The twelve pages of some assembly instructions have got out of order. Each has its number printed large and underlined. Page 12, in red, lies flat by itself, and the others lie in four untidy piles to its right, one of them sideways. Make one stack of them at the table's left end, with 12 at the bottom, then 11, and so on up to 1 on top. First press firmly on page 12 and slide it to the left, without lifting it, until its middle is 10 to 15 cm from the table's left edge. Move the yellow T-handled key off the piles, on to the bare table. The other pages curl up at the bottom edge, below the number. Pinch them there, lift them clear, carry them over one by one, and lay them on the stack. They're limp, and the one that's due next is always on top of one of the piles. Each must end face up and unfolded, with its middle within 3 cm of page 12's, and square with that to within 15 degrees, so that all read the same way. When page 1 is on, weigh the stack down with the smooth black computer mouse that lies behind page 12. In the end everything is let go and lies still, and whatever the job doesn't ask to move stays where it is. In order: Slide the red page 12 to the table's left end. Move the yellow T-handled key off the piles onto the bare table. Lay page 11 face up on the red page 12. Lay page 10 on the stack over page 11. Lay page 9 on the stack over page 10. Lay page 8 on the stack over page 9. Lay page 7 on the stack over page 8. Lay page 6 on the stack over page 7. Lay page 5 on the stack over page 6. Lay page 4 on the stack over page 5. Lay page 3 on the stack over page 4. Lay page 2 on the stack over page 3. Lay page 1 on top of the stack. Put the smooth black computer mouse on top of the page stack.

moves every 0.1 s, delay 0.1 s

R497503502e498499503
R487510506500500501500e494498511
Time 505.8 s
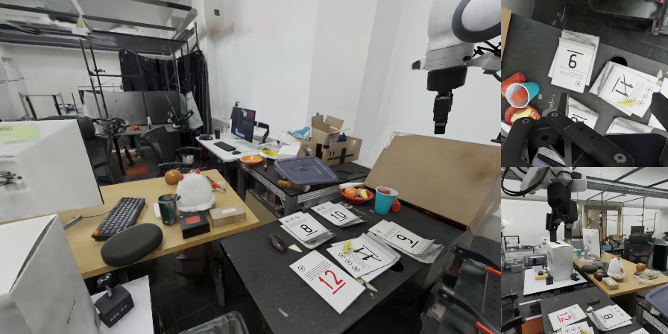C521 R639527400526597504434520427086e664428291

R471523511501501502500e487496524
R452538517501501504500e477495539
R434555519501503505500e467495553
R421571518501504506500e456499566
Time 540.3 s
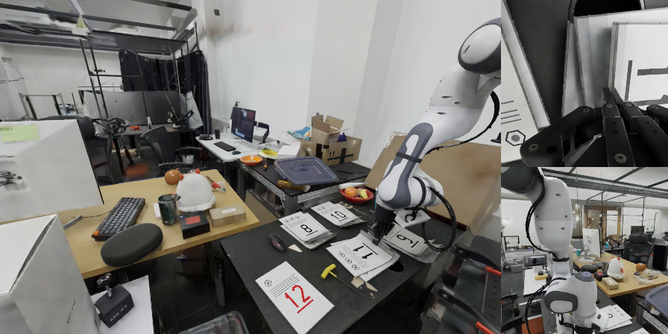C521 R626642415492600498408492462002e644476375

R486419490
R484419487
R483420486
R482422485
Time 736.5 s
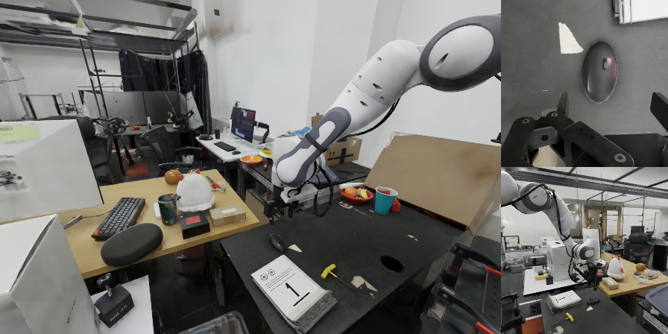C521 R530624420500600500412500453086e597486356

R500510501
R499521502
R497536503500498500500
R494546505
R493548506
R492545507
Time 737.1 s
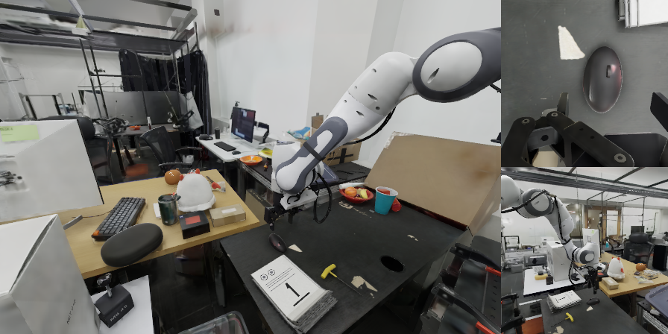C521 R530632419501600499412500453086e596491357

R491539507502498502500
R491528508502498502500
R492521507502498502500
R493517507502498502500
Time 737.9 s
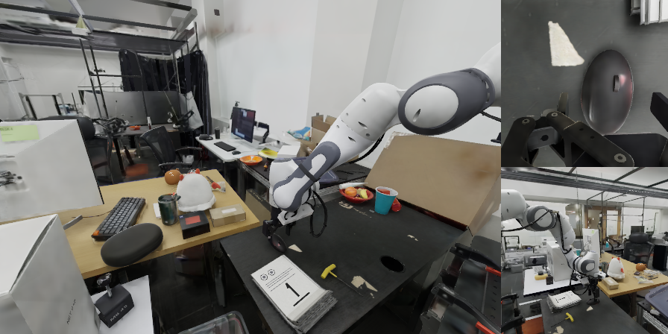C521 R529646420502600499412501452086e594505358

R498511504
R498509504
R498509504
R498509503
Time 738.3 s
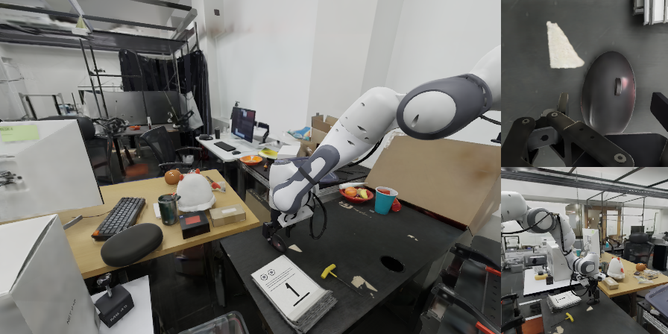C521 R529648420502600499412501452086e594507358

R498509503
R498508504
R498507504
R498506504
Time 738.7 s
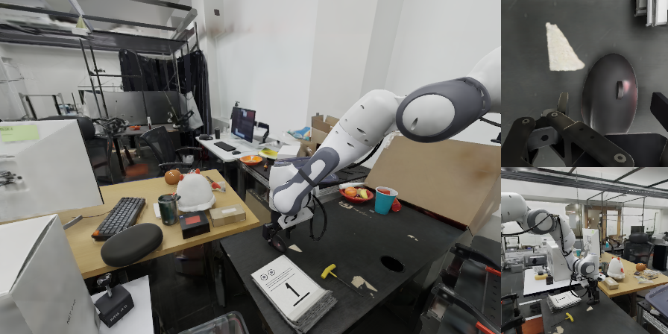C521 R529649420502600499412501452086e594508358

R498505504
R498504504
R498504504501499502460
R498504503501499501460
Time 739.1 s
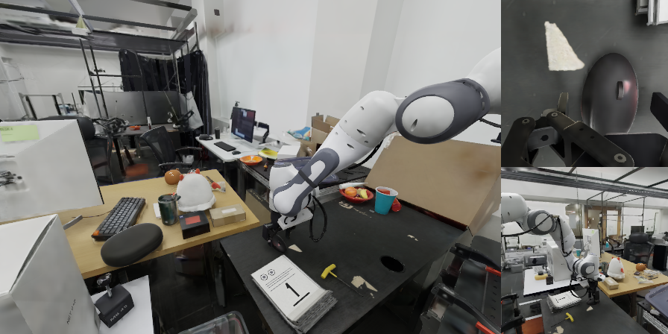C521 R529650420501600499412501452085e594509358

R499503503500499501460
R499502502500499501460
R499500501500499501460
R500500500500500501460
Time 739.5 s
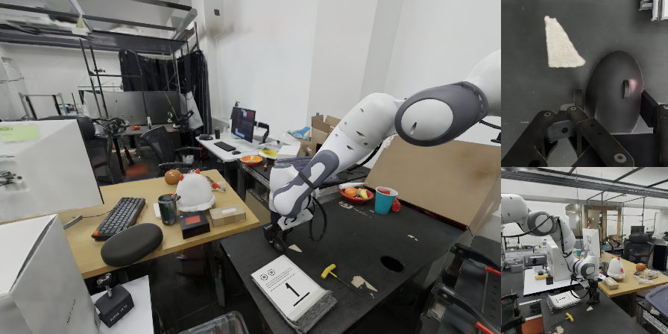C521 R529651421501600500413501451060e594510358

R500500499500500500460
R501500499499500500460
hold
hold
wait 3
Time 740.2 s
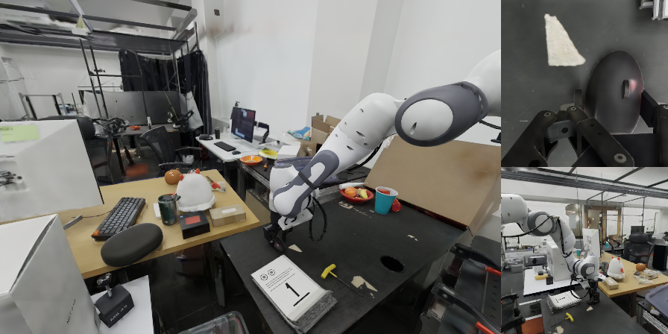C521 R529651421500600500413500450059e594510358

hold
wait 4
R500482499
R500463499
R501445490
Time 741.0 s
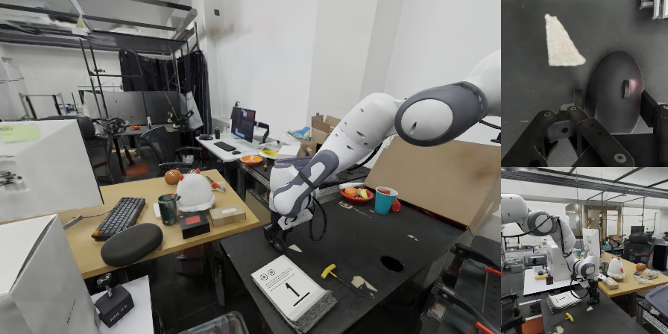C521 R528650421500600500413500451059e594509358

R503431479
R506441461
R508457447
R510473439
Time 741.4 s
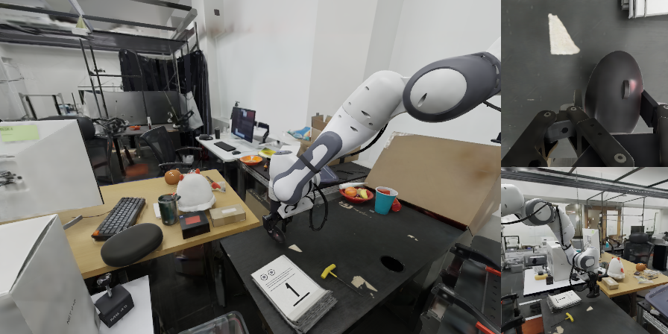C521 R527637419500600500414500450059e594497357

R510484437
R509488439
R509487442502503501490
R508486444502503501490
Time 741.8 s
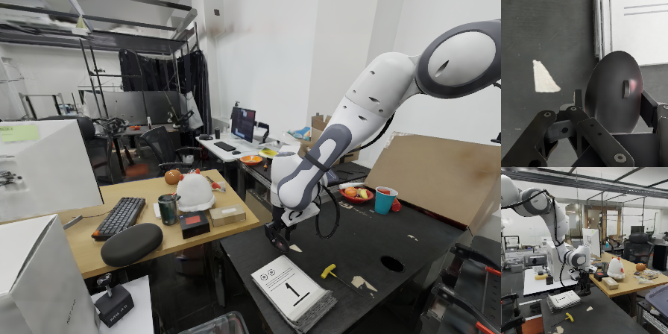C521 R528635403501600498414500448059e592487352

R508484445502503501490
R508484447502503500490
R508484447502503501490
R508486448502503501490
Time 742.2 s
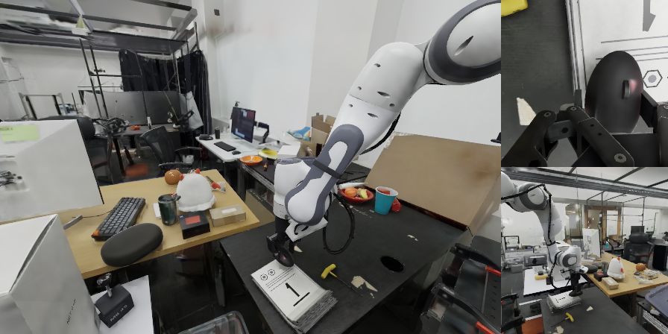C521 R529635387501600498414500449059e590482347

R508487451502503501490
R507487464502503501490
R505494474502503501490
R504499482502503501490
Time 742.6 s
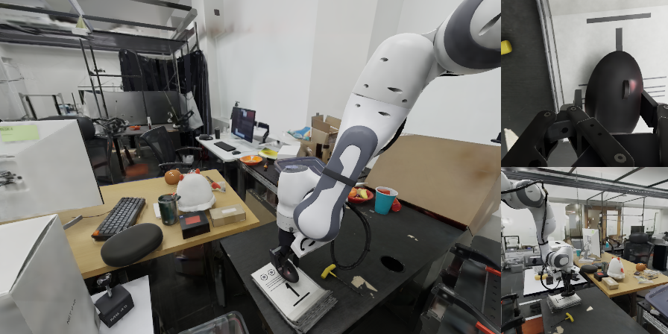C521 R531636373501600498414500449059e588478342

R504504486502503501490
R502505488503503501490
R500507492503502501490
R498507495503502501490
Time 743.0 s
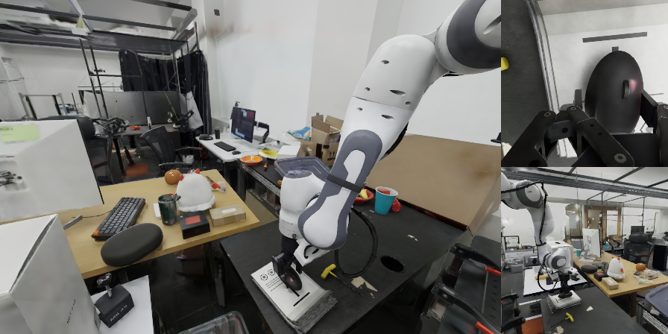C521 R532638369501600497414500449059e587478340

R497506498503502501490
R496505500503503502490
R495505502503503502490
R494503502503503502490
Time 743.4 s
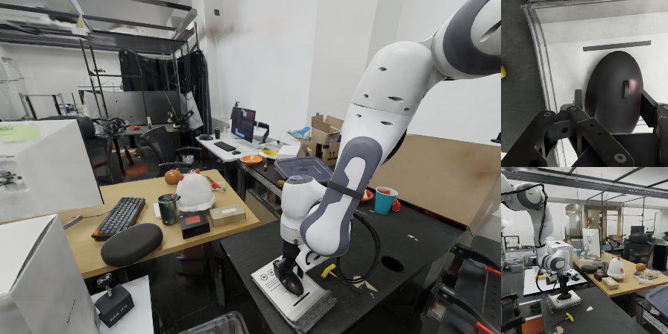C521 R533641368502600498414500449059e586480340

R494502502502502501490
R493502502502502501490
R493501502502502501490
R493501501502502501490
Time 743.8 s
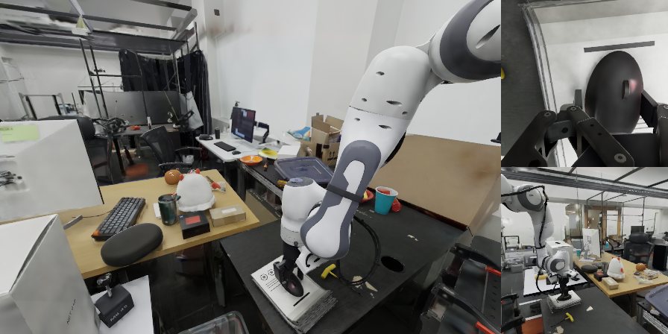C521 R533642368501600498414500449059e586481340

R494500501502502501490
R494500501502502501490
R494500501502502501490
R494500501502502501490
R494500501502502501490
R495500501502502501490
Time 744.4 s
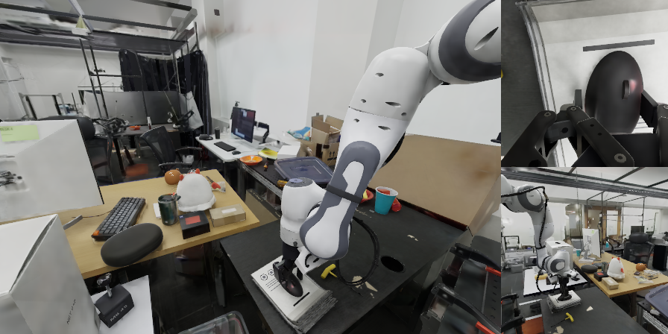C521 R533643368501600498414500450059e586482340

R496500500
R498499500
hold
hold
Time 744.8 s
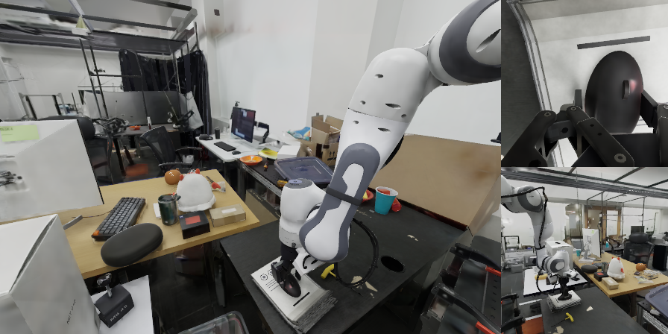C521 R532643368500600499413500451059e585482339

hold
hold
hold
R501499500500500500527
R501499500500500500527
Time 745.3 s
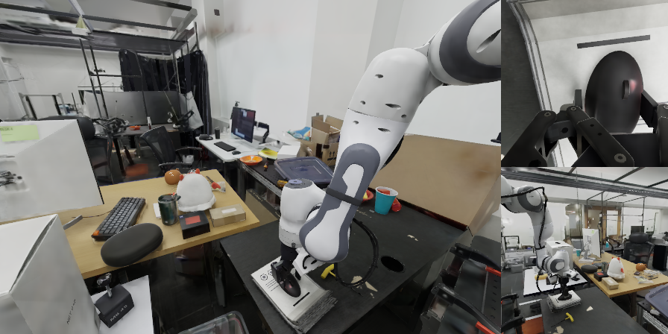C521 R532643368500600500413500451059e585482339

R501499500500500500527
R501499499500500500520
R501499499500500500510
hold
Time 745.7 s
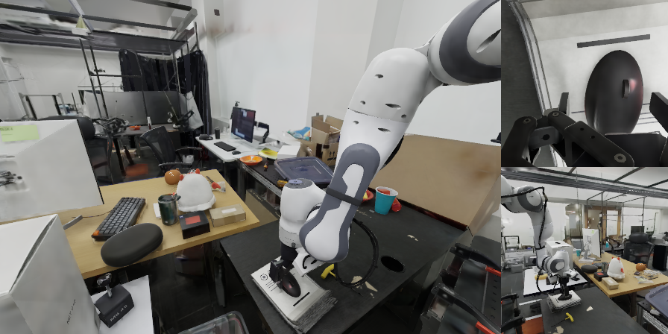C521 R531643369500600500413500451085e585482339

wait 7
R500497500
R500496500
R500477500
R501458500
R501438499
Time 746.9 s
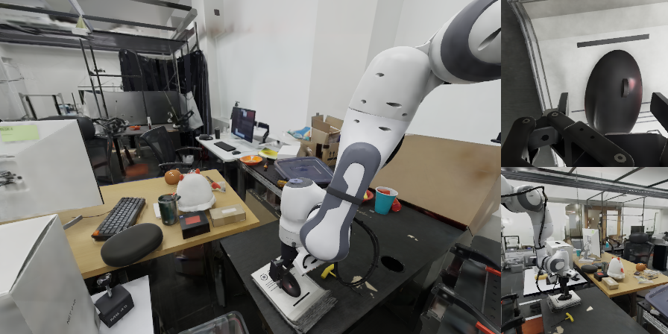C521 R531641369500600500413500451086e586480339

R504425498
R506419496
R509418495
R510441494
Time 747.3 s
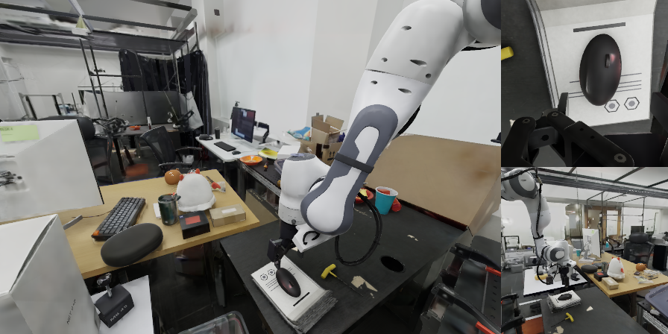C521 R529622370498600501413499451086e591467336

R510465494
R509486494
R507498495
R504502497
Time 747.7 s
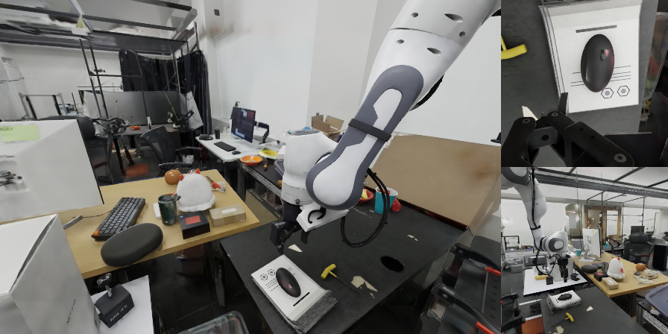C521 R531610369499600501413499451086e597457333

R502501498
hold
hold
R498499501
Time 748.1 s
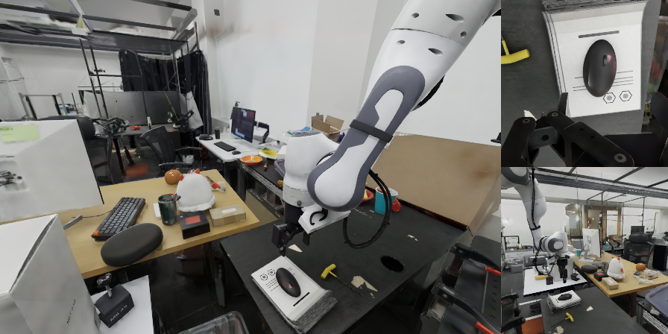C521 R532610368500600500413500451086e597457332

R498499502
R498499502
R498499502
R499499502
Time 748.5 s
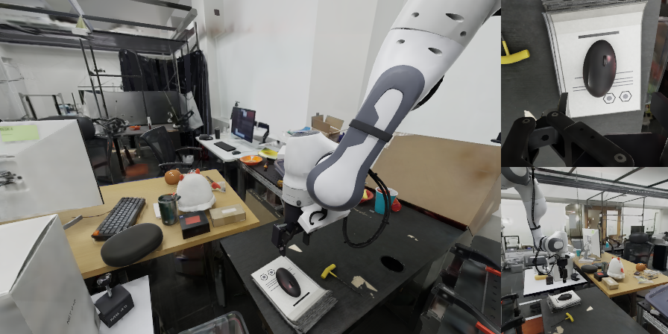C521 R532610368500600500413500451086e597457332

hold
hold
hold
hold
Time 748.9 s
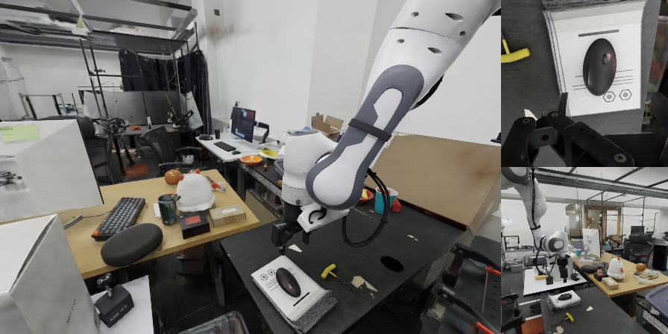C521 R532610369500600500413500451086e597457332

hold
hold
hold
hold
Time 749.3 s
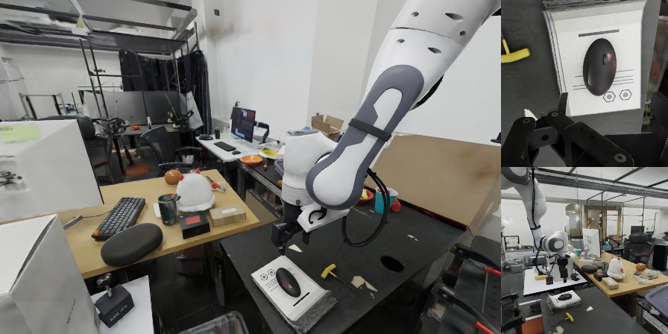C521 R532610369500600500413500451086e597457332

hold
hold
hold
hold
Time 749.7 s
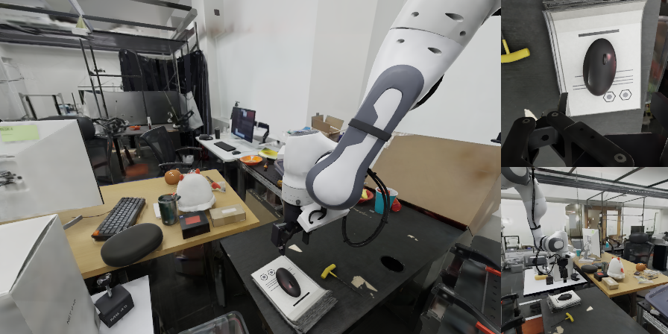C521 R532610369500600500413500451086e597457332

hold
hold
hold
hold
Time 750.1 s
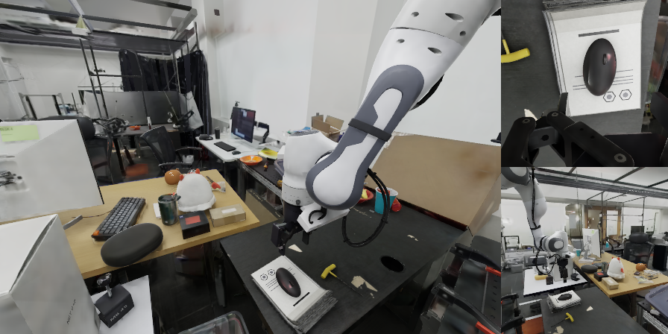C521 R532610369500600500413500451086e597457332

done
